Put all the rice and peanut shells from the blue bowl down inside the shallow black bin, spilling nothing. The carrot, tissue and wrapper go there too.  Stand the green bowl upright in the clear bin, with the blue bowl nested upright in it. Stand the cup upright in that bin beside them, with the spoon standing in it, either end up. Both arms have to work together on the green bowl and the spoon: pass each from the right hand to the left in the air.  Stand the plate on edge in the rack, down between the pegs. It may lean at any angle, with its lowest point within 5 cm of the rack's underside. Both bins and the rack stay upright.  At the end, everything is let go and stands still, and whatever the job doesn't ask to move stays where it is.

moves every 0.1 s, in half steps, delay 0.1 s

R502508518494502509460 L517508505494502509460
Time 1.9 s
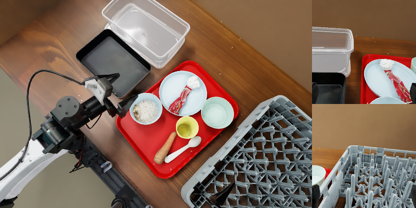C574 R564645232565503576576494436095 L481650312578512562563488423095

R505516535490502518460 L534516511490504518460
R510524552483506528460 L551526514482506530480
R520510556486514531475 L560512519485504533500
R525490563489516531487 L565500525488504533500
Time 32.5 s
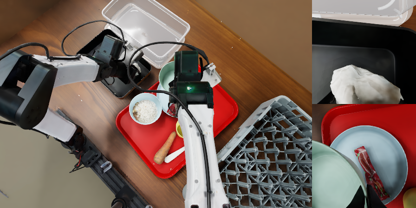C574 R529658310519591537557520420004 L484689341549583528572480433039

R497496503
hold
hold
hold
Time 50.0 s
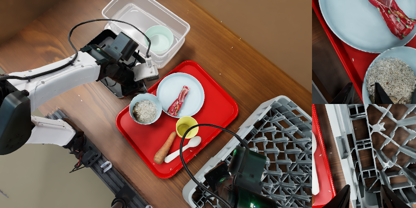C574 R549657241513599509553501415033 L493673316551586493520481404023

L499536493
L497534492494500503500
L497532492494500503500
L499526493
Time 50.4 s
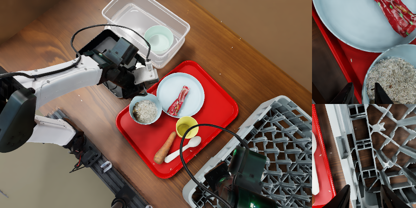C574 R549657241513599509553501415033 L493677315552585493519480404023

L499522496
L497522494496498504500
L499522496
L497524494494498503500
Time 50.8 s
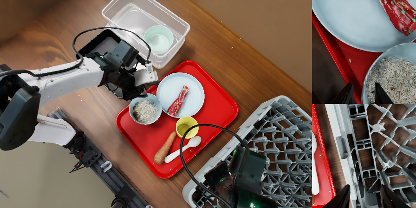C574 R549657241513599509553501415033 L493679315552585493518480404023

L497520497494498503500
L496516496496498504500
L499510499
L497510500496498504500
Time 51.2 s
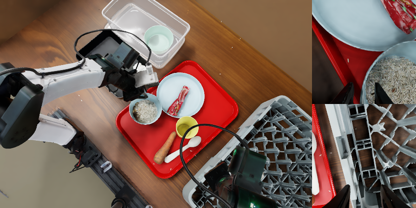C574 R549657241513599509553501415033 L494681314552585492518480404023

L497508500
L497508500
L499504501
hold
hold
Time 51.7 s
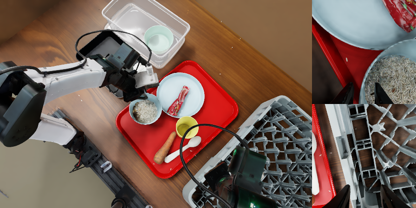C574 R549657241513599509553501415033 L493682314551585491518479404023

hold
L499498504
L500498506
L500498506
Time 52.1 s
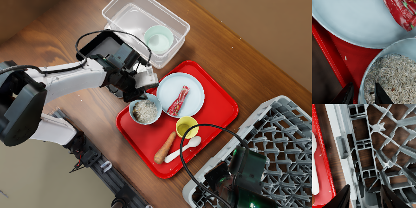C574 R549657241513599509553501415033 L493682313551586490519478404023

L501498507
L501498504
L501496504
L501496504
L501496504
L501498504
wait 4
L500500500501500499476
L500500500501500499476
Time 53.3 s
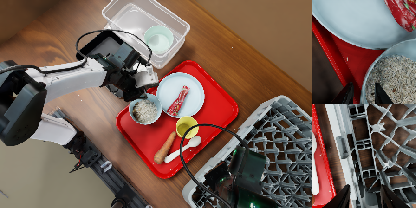C574 R549657241513599509553501415033 L493682314551586491519479404015

L500500500500500500493
hold
hold
hold
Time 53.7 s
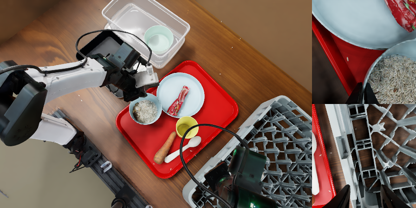C574 R549657241513599509553501415033 L493682314551586491519479404005

L500480500
L499460499
L500432506
L506408517508500494496
L498408537516502496496
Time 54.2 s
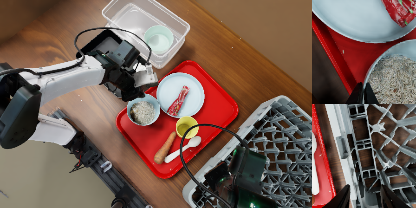C574 R549657241513599509553501415033 L492678313547587488520476405005

L485420550518502498496
L470442565523504503496
L463456572527506507496
L457466575528508508496
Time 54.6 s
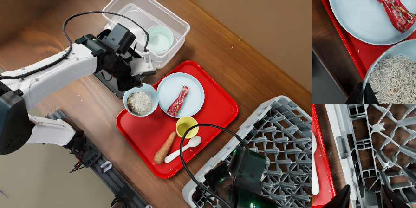C574 R549657241513599509553501415033 L489667320546589494521483404005

L454474575527510512496
L451482575526510514496
L453486577524510515496
L450488577523510517496
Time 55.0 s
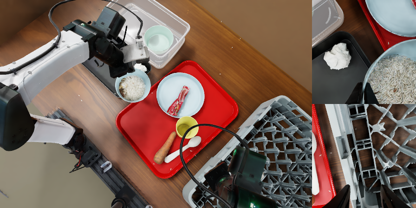C574 R549657241513599509553501415033 L482662332541591506520497402005

L448486575523510517496
L448486575524510518496
L447486574524510518496
L447486574523510517496
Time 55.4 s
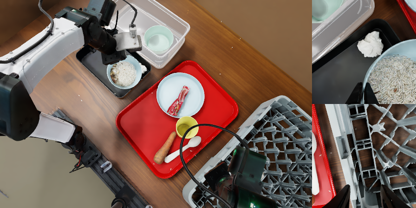C574 R549657241513599509553501415033 L475660344534593516518510402005

L447486577523510517496
L448484578524508518496
L448484578524508518496
L447484577524508518496
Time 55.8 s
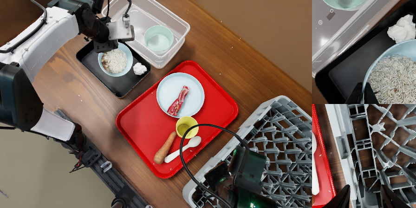C574 R549657241513599509553501415033 L467658356527593525514522404005

L446484578524508518496
L447486574529508522496
L451488570533508527496
L459494550537506531496
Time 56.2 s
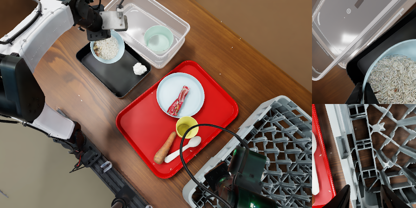C574 R549657241513599509553501415033 L461656368521590538510537408005

L464504529537504534496
L470518496533502538496
L479512479536500538496
L493502473539502538496
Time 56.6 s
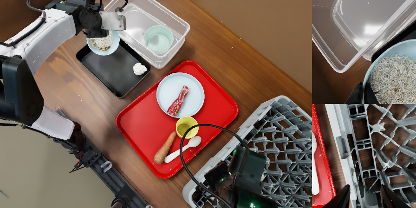C574 R549657241513599509553501415033 L457658375510581557502557418005

L493502470539500538496
L488506469537496536496
L486508469533494535496
L486502469530494532496
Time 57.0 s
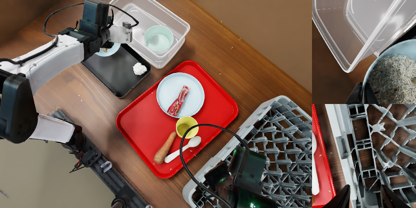C574 R549657241513599509553501415033 L460659372501567574491574433005

L487494470529494531496
L488488469529494528496
L491486469529494528496
L490486468527492527496
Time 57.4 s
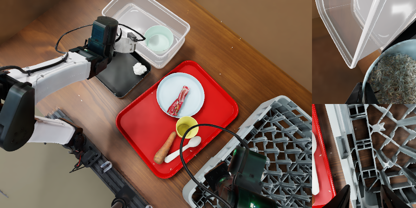C574 R549657241513599509553501415033 L461659368494554584483582446005

L490488468527492527496
L487486468527492527496
L487486468526492528496
L488486466526490528496
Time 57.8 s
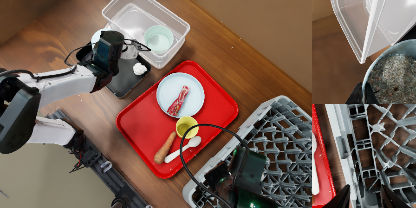C574 R549657241513599509553501415033 L464657365490539592476589460005

L488488466524490529496
L487494465522490532496
L487502465519490535496
L487502465516490535496
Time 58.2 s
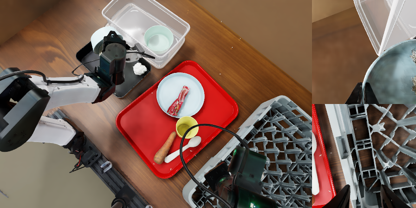C574 R549657241513599509553501415033 L466652361487519597471593478005

L488504463516490535496
L486512472506490531496
L483522480495492528496
L483520486493494521496
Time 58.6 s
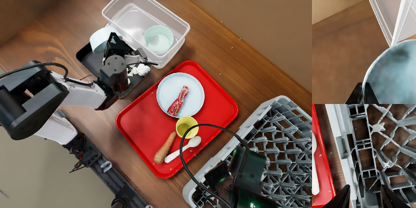C574 R549657241513599509553501415033 L466649358484506598463592488005

L487516487496496513496
L489516489496496510496
L490516490494496509496
L493512493496498507496
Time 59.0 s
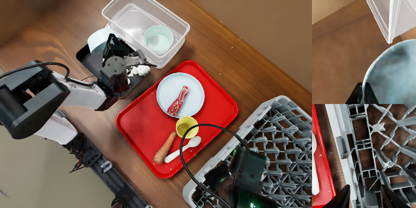C574 R549657241513599509553501415033 L465650357482506598458590486005

L494508494
L499504496
hold
hold
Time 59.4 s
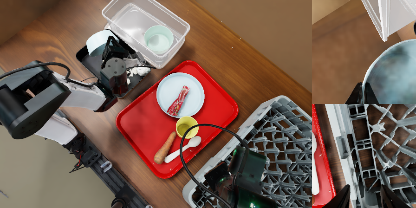C574 R549657241513599509553501415033 L464651357481508598456588484005

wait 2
L500492500493498490496
L500486500487496482496
L504452504490492459496
L513422513495486439496
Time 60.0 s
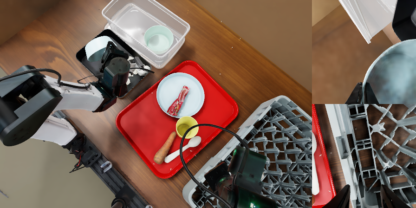C574 R549657241513599509553501415033 L463657355478520596450582472005

L514418514495484431496
L516422515495484428496
L519430515494484427496
L517434517489482428496
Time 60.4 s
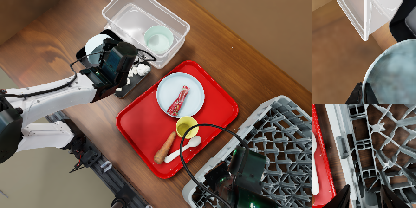C574 R549657241513599509553501415033 L463650354476537590467584457005

L517438520488480429496
L520440522488480429496
L524446524485482432496
L526456525481482437496
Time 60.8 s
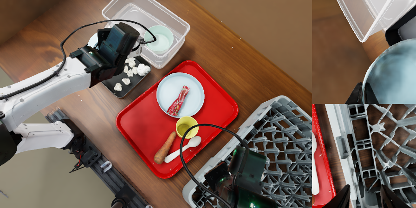C574 R549657241513599509553501415033 L464643355479553582492583444005

L530468527478484439496
L534474528477484441496
L538476529475484442496
L541478532475484442496
